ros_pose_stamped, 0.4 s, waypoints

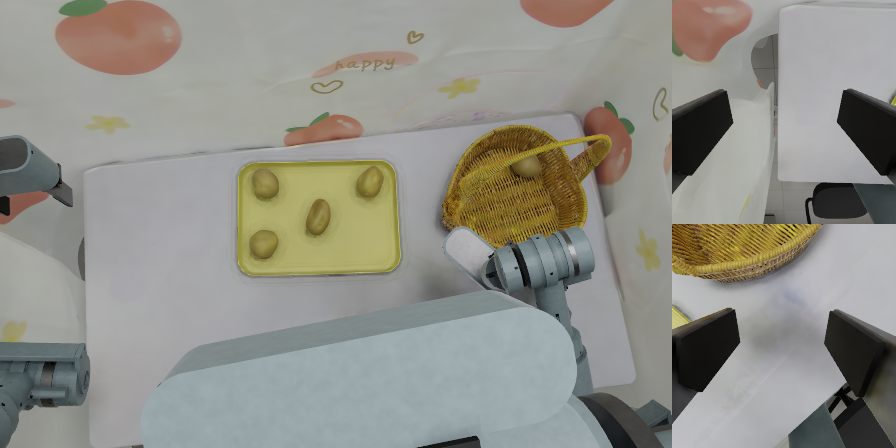R 219 -251 142, 7 -19 -98, -80 -60 6, 70. L 458 412 212, -2 1 -100, -4 -100 -1, 88. Camera 146 7 1058, 22 -4 -98, -19 -98 0
right_pose: {position: {x: 0.2194, y: -0.2512, z: 0.1420}, orientation: {x: 0.891, y: -0.442, z: 0.075, w: 0.070}}
right_gripper: {position: 0.0699}
left_pose: {position: {x: 0.4578, y: 0.4122, z: 0.2122}, orientation: {x: -1.000, y: 0.020, z: 0.011, w: 0.005}}
left_gripper: {position: 0.0876}

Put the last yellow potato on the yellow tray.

right_pose: {position: {x: 0.2394, y: -0.2799, z: 0.1359}, orientation: {x: 0.888, y: -0.452, z: 0.057, w: 0.066}}
right_gripper: {position: 0.0641}
left_pose: {position: {x: 0.4558, y: 0.4122, z: 0.2100}, orientation: {x: -1.000, y: 0.021, z: 0.011, w: 0.005}}
